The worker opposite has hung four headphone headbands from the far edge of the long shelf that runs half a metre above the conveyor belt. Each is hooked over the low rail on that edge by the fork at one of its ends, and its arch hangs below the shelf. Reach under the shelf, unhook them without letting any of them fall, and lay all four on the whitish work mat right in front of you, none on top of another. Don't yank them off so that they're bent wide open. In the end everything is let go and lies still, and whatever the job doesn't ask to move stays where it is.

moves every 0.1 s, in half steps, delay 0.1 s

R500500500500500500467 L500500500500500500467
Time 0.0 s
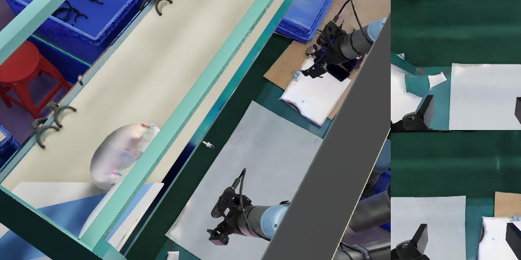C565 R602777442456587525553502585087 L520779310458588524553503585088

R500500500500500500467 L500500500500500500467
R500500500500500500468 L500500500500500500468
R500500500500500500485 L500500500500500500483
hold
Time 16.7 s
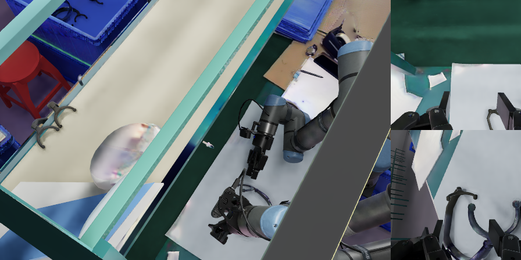C565 R550858372461544419477580555054 L520779310458588524553503585055

R293448685530534562500
R299432713535538566500
R313416740538544566500
R389442661526530543500
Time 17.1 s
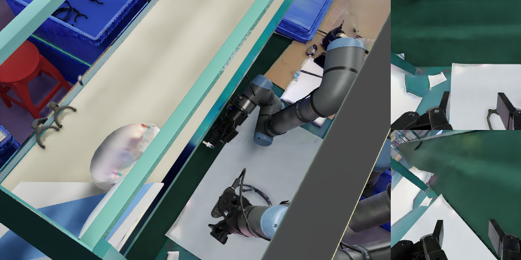C565 R513846409428535441464554576054 L520779310458588524553503585055

R406434671526530543500
R416418698529534551500
R425426677524530544500
R453424674525532541500
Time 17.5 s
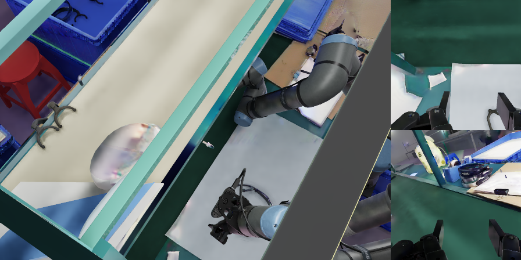C565 R497832443409519463469529590054 L520779310458588524553503585055

R470410689529534543500
R477376753539546561500
R507386726535542556500
R529396698532540551500
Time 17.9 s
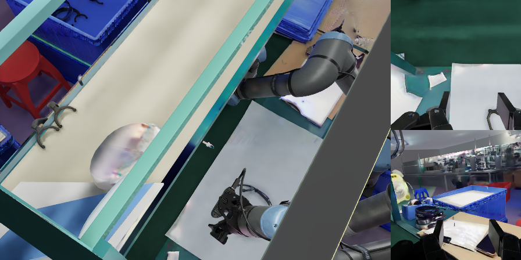C565 R494814479401494486486503599054 L520779310458588524553503585055

R543410666529534543500
R547428631523528535500
R542448596517520524500
R528468556510514515500
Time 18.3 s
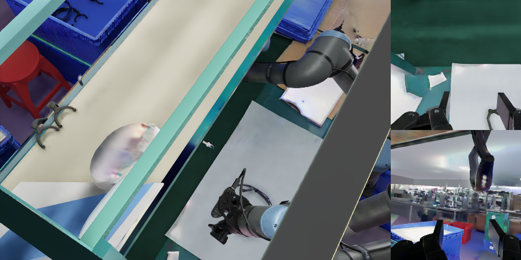C565 R502800505404472502506487599054 L520779310458588524553503585055

R511486526505506506500
R503498508
hold
hold
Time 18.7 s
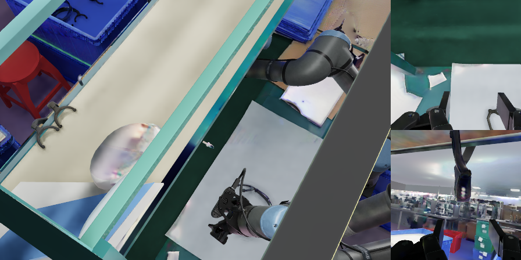C565 R503798508405469504509485599054 L520779310458588524553503585055

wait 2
R475486503
R424452503
R378418499
R388422494
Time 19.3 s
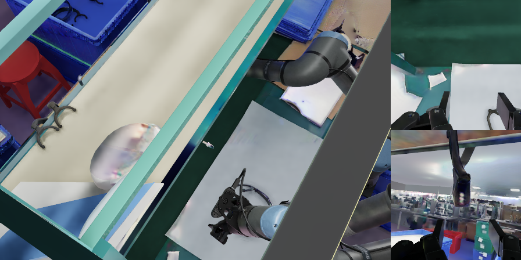C565 R492791508405469504509485599054 L520779310458588524553503585055

R440458496
R483490497
hold
hold
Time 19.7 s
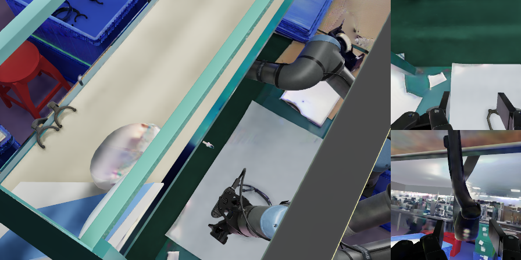C565 R485786508405469504509485599054 L520779310458588524553503585055

hold
hold
R500498500501500502460
R500496500501500502460
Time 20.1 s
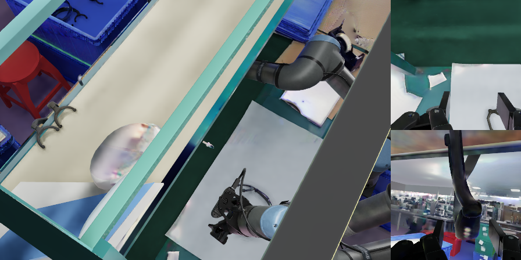C565 R485786508405469504509485599053 L520779310458588524553503585055

R498496501501500502460
R498502501500500500465
R498500501500500500479
R497500500501500502479
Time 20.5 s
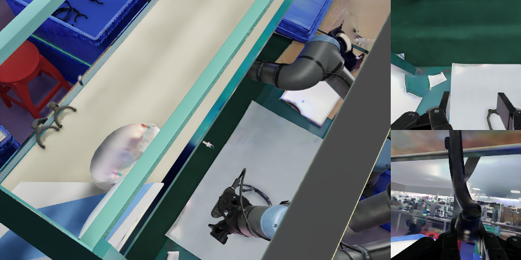C565 R485785508405468504509485598021 L520779310458588524553503585055

R490492503507500510479
R482482503511500519490
R481478504512500521490
R490488503505500511490
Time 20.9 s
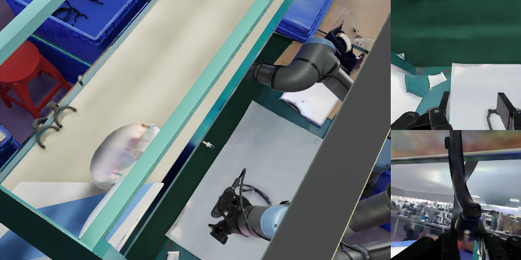C565 R482782508408460502510480597021 L520779310458588524553503585055

R496496501
R500500500
R502494499
R502494499
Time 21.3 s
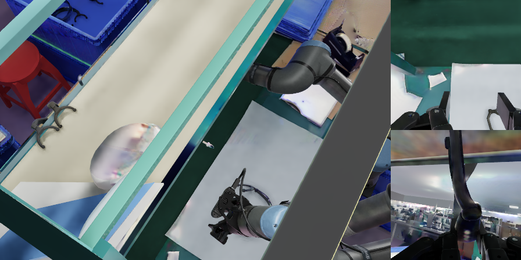C565 R482783508409459501511480597021 L520779310458588524553503585055

R502494499
R502494499
R502496499
hold
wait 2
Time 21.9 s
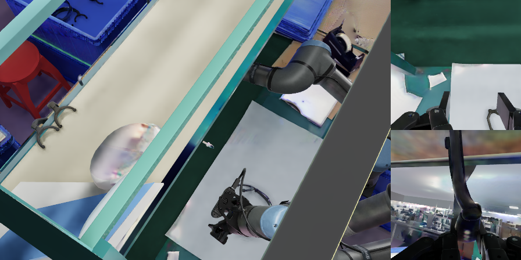C565 R482782508409459501511480597021 L520779310458588524553503585055

R478500494
R433498479
R394502463
R400510461502502499490
R446510477
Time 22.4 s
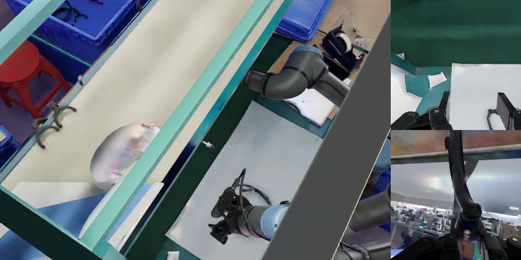C565 R468781503409459501511480597021 L520779310458588524553503585055

R484508494
R498508501
R500508503
R500508503
R500508503
R498506501
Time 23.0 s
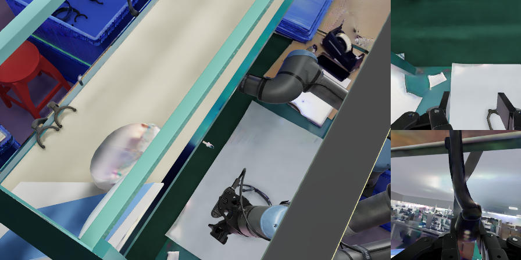C565 R466782502409459502511479597021 L520779310458588524553503585055

R500504500
hold
hold
hold
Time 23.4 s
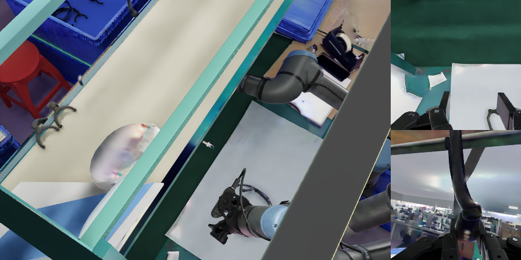C565 R466782502409459502511479597021 L520779310458588524553503585055

hold
R500500500
R499506506499500496490
R499514508497500490490
R501524514494500482490
R504526516494498477490
R508536519495498472490
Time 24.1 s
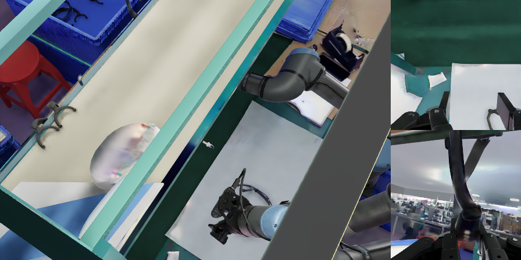C565 R466787504405468503509481598021 L520779310458588524553503585055

R516548518494496467490
R527556513492496464490
R540564511488494462490
R554572503485494459490
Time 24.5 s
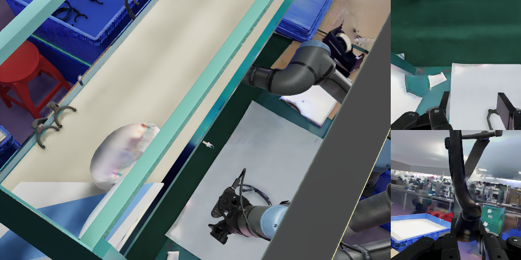C565 R470797507401490501503485599021 L520779310458588524553503585055

R571582496484492457490
R589588483480492455490
R607592470477490455490
R623592456475488454490
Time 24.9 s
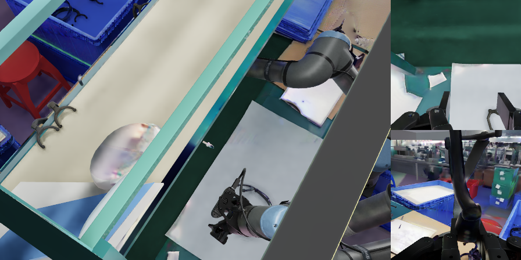C565 R484814505402518495495498600021 L520779310458588524553503585055

R640592441474488457490
R656592425470488458490
R670590407466488460490
R679584393463488462490
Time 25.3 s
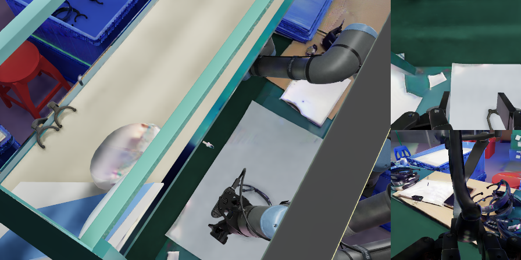C565 R512832492411542482489519598021 L520779310458588524553503585055

R687580380463488465490
R691574368459490468490
R692566360459490470490
R687556353459492473490
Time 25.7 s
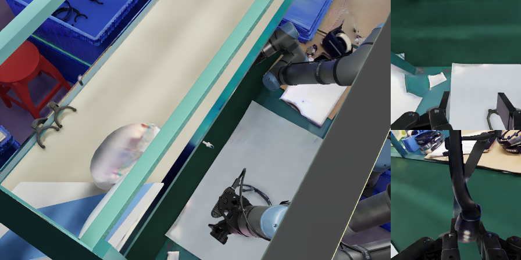C565 R546846468423553464489545589021 L520779310458588524553503585055

R682550349460494475490
R674542348459496478490
R665536352460498479490
R652528359463498482490
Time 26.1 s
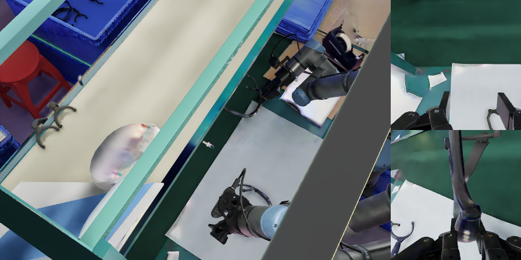C565 R578854441432552448495567574021 L520779310458588524553503585055

R637524365467500485490
R621520376469502488490
R604516391473502490490
R587512408477502492490
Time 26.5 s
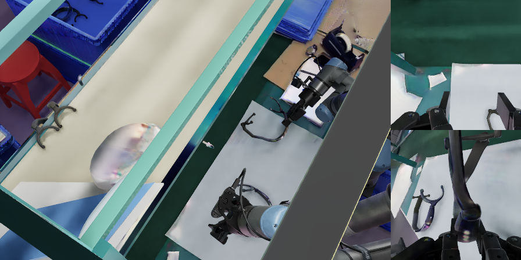C565 R601858418436546438502581559021 L520779310458588524553503585055

R568508424481502494490
R549506445487502495490
R530504466490502497490
R512502486
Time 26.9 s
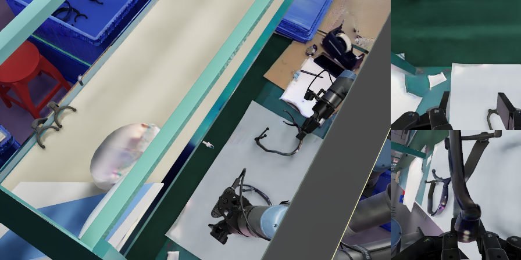C565 R611860407437542435505586551021 L520779310458588524553503585055

R504500495
hold
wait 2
R500512500
R498538501
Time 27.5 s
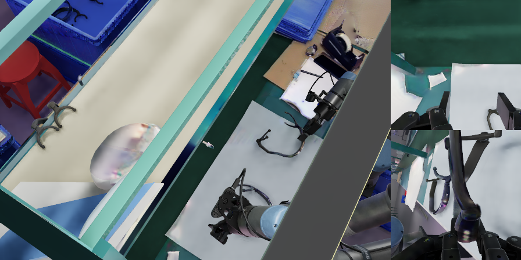C565 R612860406437542435505586550021 L520779310458588524553503585055

R500562500
R502558499
R503532498
R502508499
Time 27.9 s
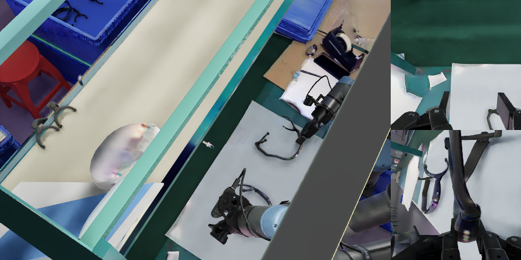C565 R612869406437542435505586550021 L520779310458588524553503585055

hold
hold
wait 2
R500502500500500500533
R500502500500500500533
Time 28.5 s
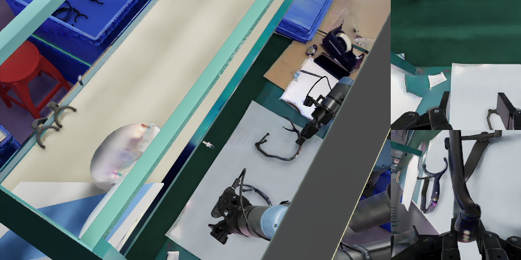C565 R612869406437542435505586550021 L520779310458588524553503585055

R500504500500500500533
R501504502500500500522
R509504509500500500509
R516504518
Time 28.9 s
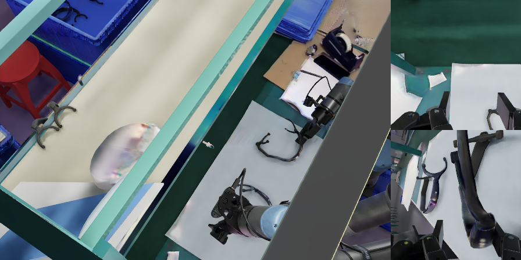C565 R612870407437542435506587550054 L520779310458588524553503585055

R520502525
R521500526
R523498525
R521500526
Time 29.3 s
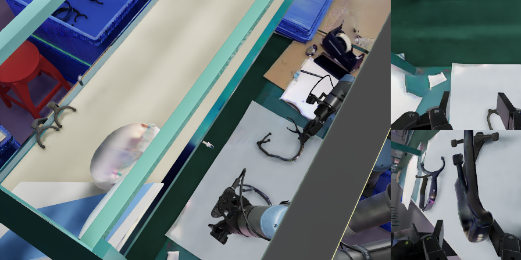C565 R616870411437542435506587550054 L520779310458588524553503585055

R513500518
R512494516
R513486515
R512486516
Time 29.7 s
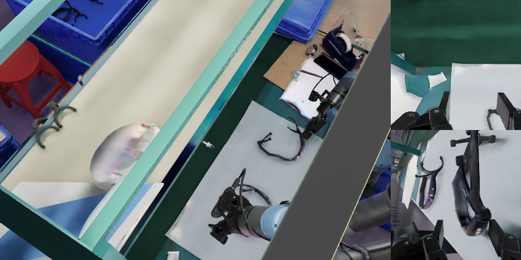C565 R619869414437542435506587550054 L520779310458588524553503585055

R507482510
R502476503
R502468503
R501466504
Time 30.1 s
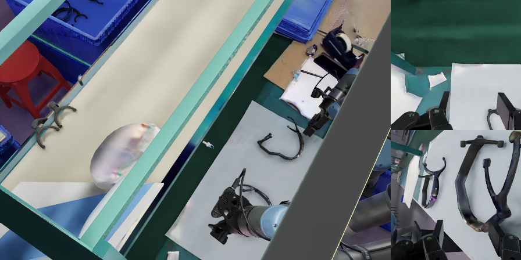C565 R620865415437542435506587550054 L520779310458588524553503585055

R502466506
R502466506
R501476504
R501474504
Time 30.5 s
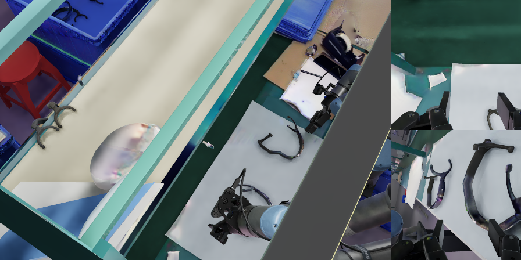C565 R621859415437542435505586550054 L520779310458588524553503585055

R501472504
R502466503
R502468503
R502468503
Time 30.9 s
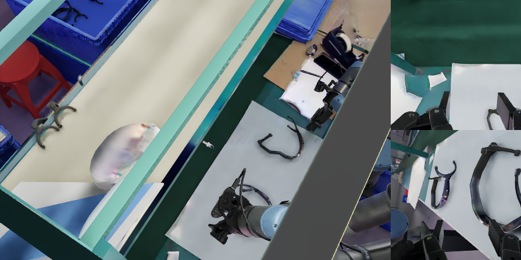C565 R621854415437542435506587550054 L520779310458588524553503585055

R502466506
R501474504
R501486504
R500496503
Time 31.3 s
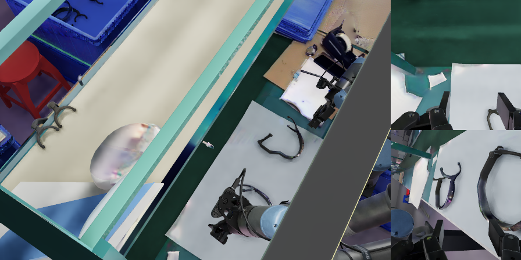C565 R622849416437542435505587550054 L520779310458588524553503585055

hold
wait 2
L494502499
L482514496494504502500
L464530491488510504500
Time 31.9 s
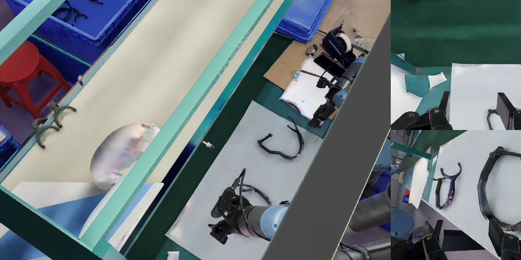C565 R621849416437542435505586550054 L519780309458588523553503584055

L446550490481518504500
L430566489477522506500
L418582492473524507500
L414594497468526511500
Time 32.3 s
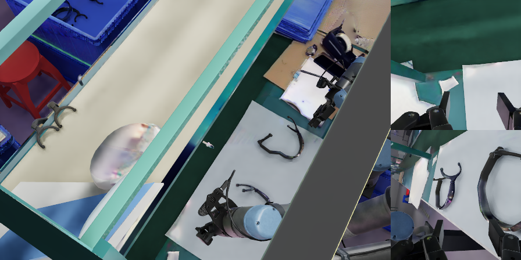C565 R621849416437542435505586550054 L508790307457588517563517576055

L415604505465528510500
L421610513464532511500
L428614520463532510500
L440616526464532511500
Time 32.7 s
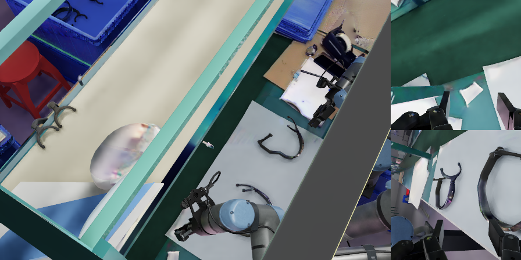C565 R621849416437542435505586550054 L493809309452588505574536557055

L452614529464530511500
L465608530465528513500
L476598532467526512500
L488586531470522509500
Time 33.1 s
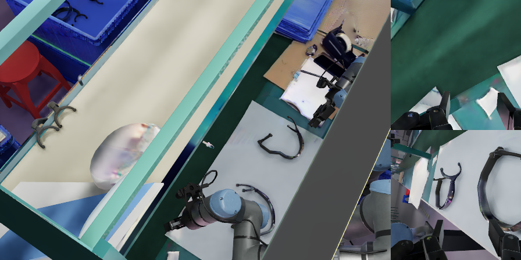C565 R621849416437542435505586550054 L485829314446584495578553533055

L495574528474520509500
L501558522480516507500
L503544515485512506500
L504526509490506503500
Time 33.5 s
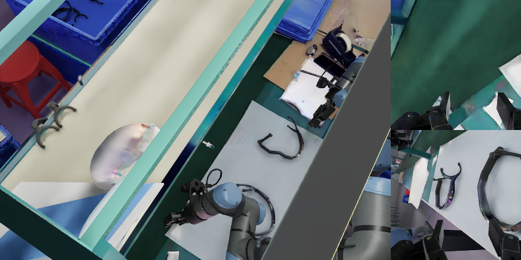C565 R621849416437542435505586550054 L485840319441580490578560517055

L503514505496504501500
L501504502
hold
hold
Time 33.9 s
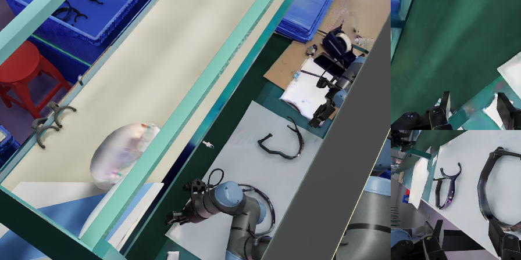C565 R621849416437542435505586550054 L485842319441580490578560515055

hold
L486490505498500504500
L450464519496504515500
L398426544492510530500
L357392571487514544500
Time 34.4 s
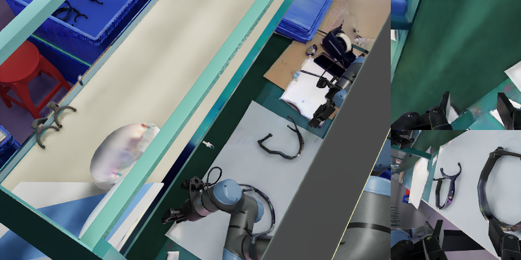C565 R621849416437542435505586550054 L477836322434574490573567512055

L334368597485514555500
L333356617486512562500
L347356630489512564500
L375366634492508565500
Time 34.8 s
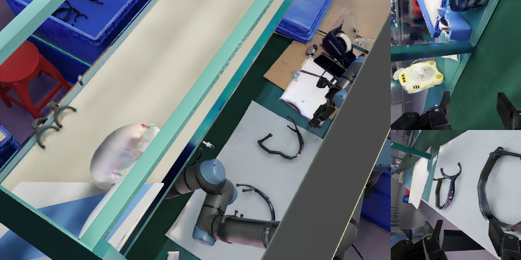C565 R621849416437542435505586550054 L448810342411544491544590500055

L404386630496504562500
L438410619499500557500
L464436600501498546500
L485460575505498534500
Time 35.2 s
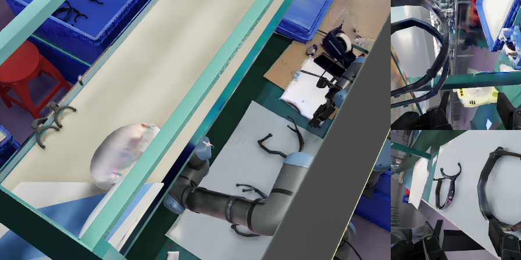C565 R621849416437542435505586550054 L434792364401509492509600498055

L495480548502498520500
L500494520501500509500
L499500506
hold
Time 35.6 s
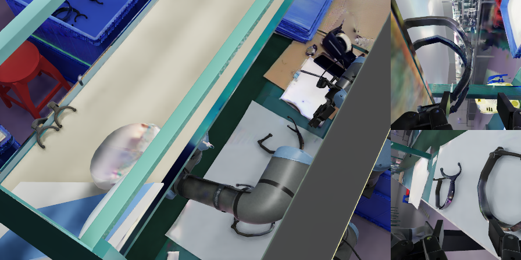C565 R621849416437542435505586550054 L433789370400500491500600499055

hold
hold
L490500503500500497500
L462500512500500490500
L428498520500502483500
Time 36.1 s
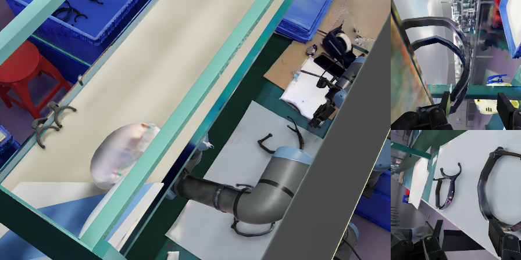C565 R621849416437542435505586550054 L431789370400502491502600500055

L404502524498502477500
L402502521500500476500
L416502516500500476500
L444502508500500483500
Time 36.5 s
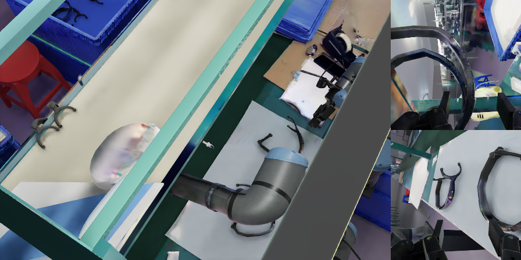C565 R621849416437542435505586550054 L414788374402516492517599499055

L475504503500500493500
L494504502
L500504500
hold
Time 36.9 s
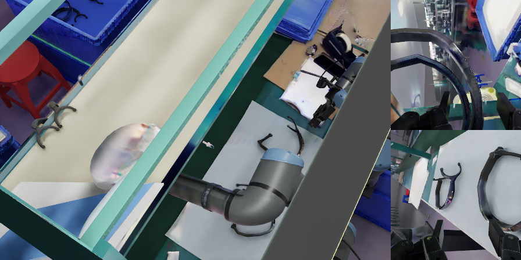C565 R621849416437542435505586550054 L411788374402519492520598499055

L500504503
L500504503
hold
hold
hold
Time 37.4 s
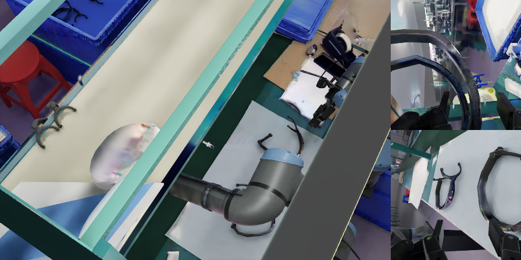C565 R621849416437542435505586550054 L411789375402520492520598499055

L500498500500500500460
L500498500500500500460
L500498500500500500460
L500498500500500500463
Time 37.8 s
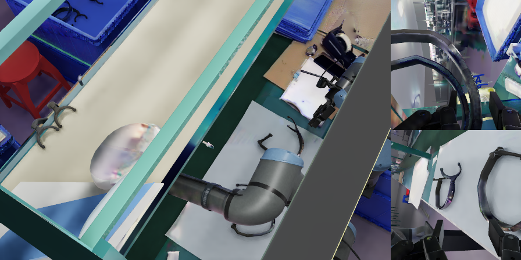C565 R621849416437542435505586550054 L411789375402519492520598499023

L500498500501500502477
L500498500501500502488
L498498501501500502489
L498502501500500500489
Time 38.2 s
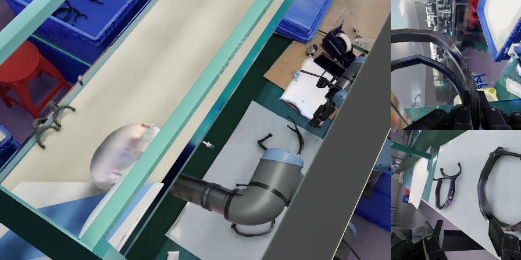C565 R621849416437542435505586550054 L411788375402519492519598500012

L495494506506500508489
L490488510512500516490
L484480516515500524490
L484478516515500524490
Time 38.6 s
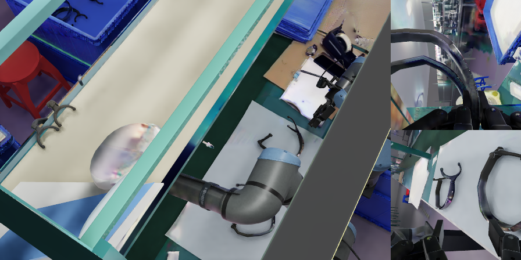C565 R621849416437542435505586550054 L410787376401511492511599505012

L491486511509500516490
L495494503505500506490
hold
hold
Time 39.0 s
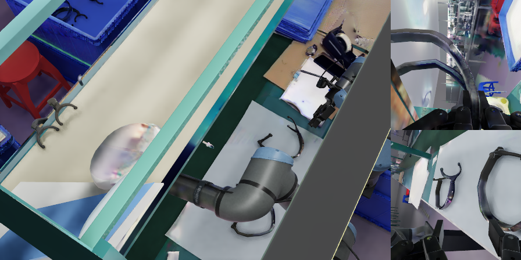C565 R621849416437542435505586550054 L408785378400505493504599509012

hold
L495500506
L481498521
L463498544
L449498563
L446500573
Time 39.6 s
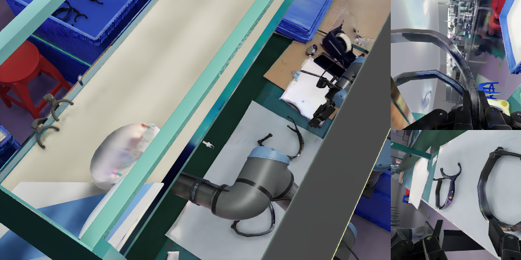C565 R621849416437542435505586550054 L403784384400505493504599509012

L451504572
L461504565
L472506554
L484504536
